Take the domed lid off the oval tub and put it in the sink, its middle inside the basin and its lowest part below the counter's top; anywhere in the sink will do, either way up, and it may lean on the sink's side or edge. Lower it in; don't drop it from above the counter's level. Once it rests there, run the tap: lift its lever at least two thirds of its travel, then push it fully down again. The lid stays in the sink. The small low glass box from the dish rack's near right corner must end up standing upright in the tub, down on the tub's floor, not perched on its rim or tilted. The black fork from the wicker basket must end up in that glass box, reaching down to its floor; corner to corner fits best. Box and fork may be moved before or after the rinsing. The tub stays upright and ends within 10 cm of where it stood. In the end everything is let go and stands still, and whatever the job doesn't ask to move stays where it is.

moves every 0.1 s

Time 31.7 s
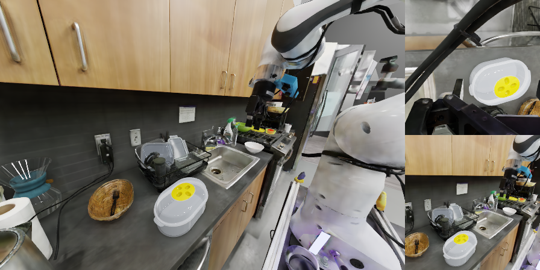C517 R548529367483596479435473429088e632447287

R489508498501499499500
R479517497502499498500
R458532493505497497488
R442545490506497495488
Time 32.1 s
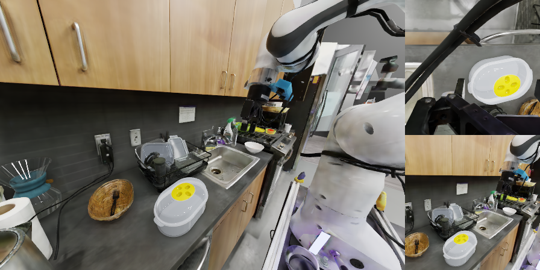C517 R542534366484597483436477427081e630445290

R431554487506497494484
R426559487506497493493
R425560488506497492487
R424561489506497492492
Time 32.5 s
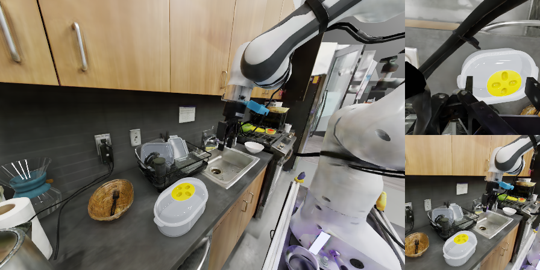C517 R521550362490599491439487422064e615435304

R422561490505497492486
R419561491505497492492
R421566495504498493489
R424571500504498493494
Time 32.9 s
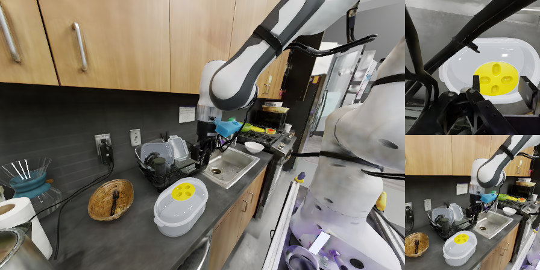C517 R501567358496600498443496418049e588430319

R439569506503499495493
R451565509501500496500
R466548510
R476532509
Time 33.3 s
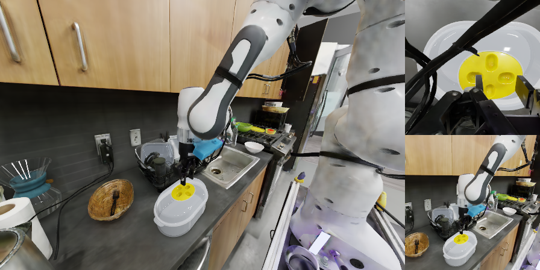C517 R489585359500600499444499417046e565435331

R484515508
R489504507
R493499506
R495497505
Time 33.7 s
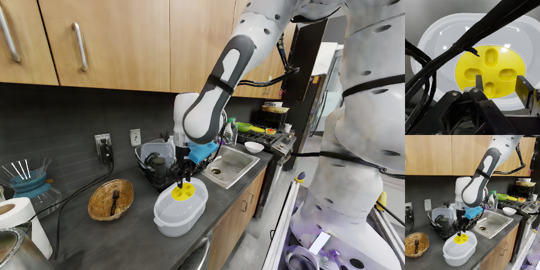C517 R486588360500600499444499417046e560437334

R497498504
R499500502
hold
hold
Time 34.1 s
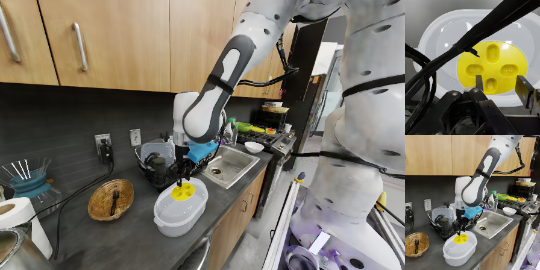C517 R486587361500600500443500418046e560437334

hold
hold
R500511500
R500520502
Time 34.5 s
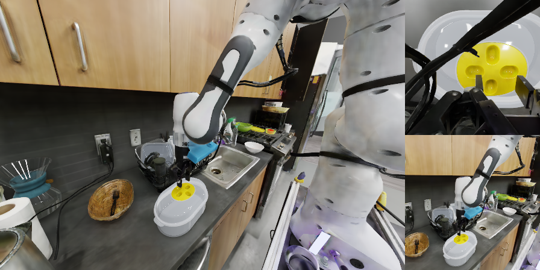C517 R486588361500600500443500418046e559438334

R500527502
R499530502
R498527502
R497522501
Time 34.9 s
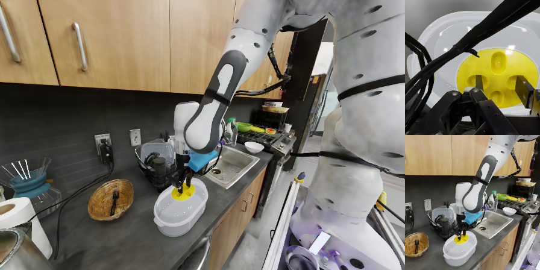C517 R487596361501600500443500418046e554441337

R496513501
R496506501
R497504501
R499504500
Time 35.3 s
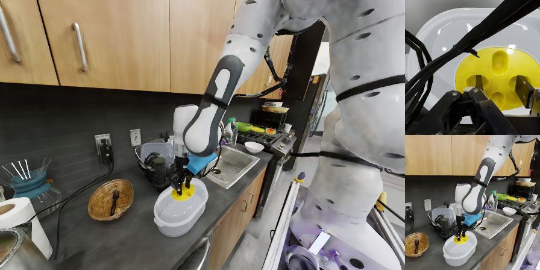C517 R486598362501600500443500418046e552442338

R499503500
R500502500
R500502500
R500502500
R500502500
R500502500
R500502499
R500502499
R501502499
R501502499
R501502499
R501502499500499500460
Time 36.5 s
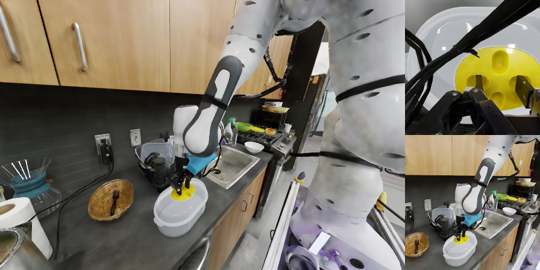C517 R486598362500600500443500418044e552442338

R501502499500499500460
R501502499500499500460
R503503498500500499468
R505504498499500499476
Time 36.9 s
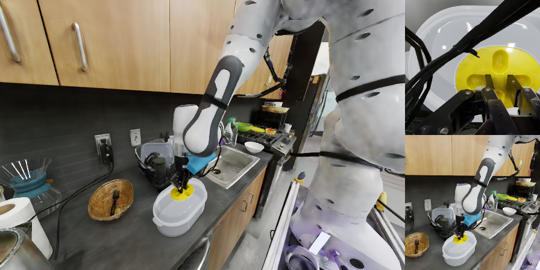C517 R485598362499600501443500418024e552442338

R505504498499500499476
R505504498499500499476
R505504498
R505504498
R505504498
R505504498
R505504498
R505504498
R505504498
R505504498
R505504498
R505504498
R505504498
R505504498
R505504498
R505504498
R505504498
R505504498
R505504498
R504494498
R503483499
R503469499
R504455499
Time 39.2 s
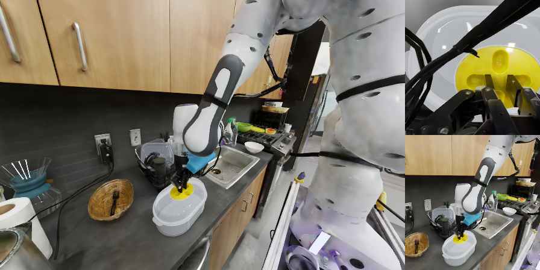C517 R484596362499600501443500418024e553441338

R513452504
R522452508
R544463521
R564474531499497499490
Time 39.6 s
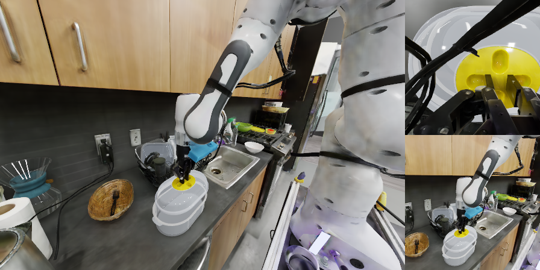C517 R488588367499600501442500419024e560438335

R576483545499495498490
R578487554499494499490
R573489559499493500490
R568490561499492501490
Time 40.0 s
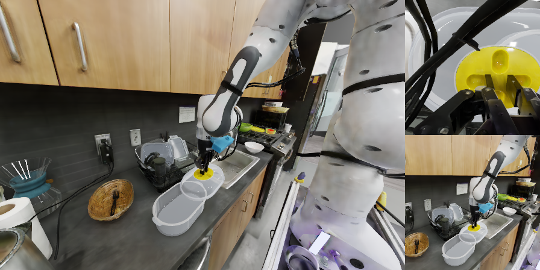C517 R510588385502600501445502417024e568435338

R564491561499492502490
R561492560499491503490
R560493561499491503490
R558495562499491503490
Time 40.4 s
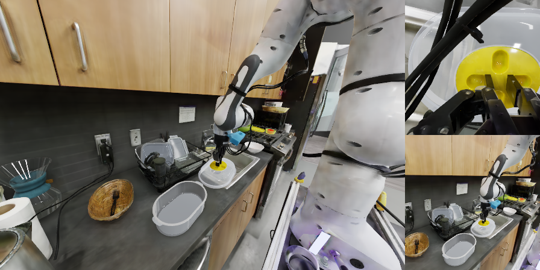C517 R530588405502600501450501413024e572436343

R556497565499491502490
R555499567499491502490
R549503569499491501490
R544505570499490501490
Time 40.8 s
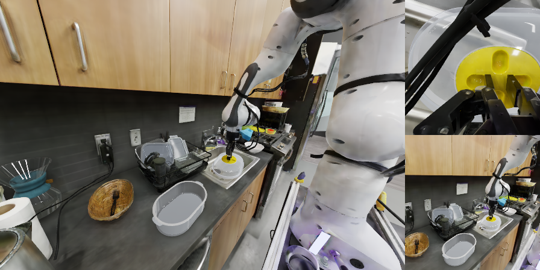C517 R548589426502600503456503410024e574439352

R527511571501488501490
R512516571502486501490
R495521566503485502490
R482524562505484502490
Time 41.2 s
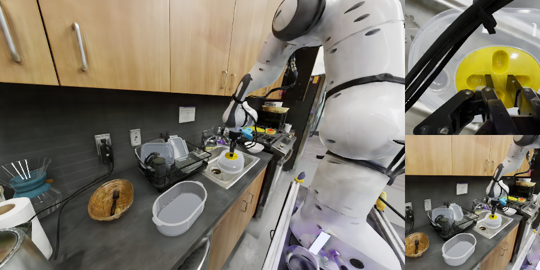C517 R555594445503600506467507406024e572446364

R476530555505485502490
R475534550505487502490
R480540541503490502490
R485545534502493503490
